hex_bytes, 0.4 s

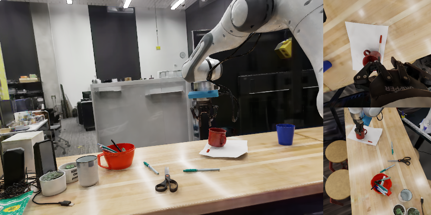R 205 226 1029, 1 100 -4, -95 3 30, 41. Camera 354, -1 12 99, 100 7 0

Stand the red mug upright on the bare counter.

7627957FE7D17F2838858
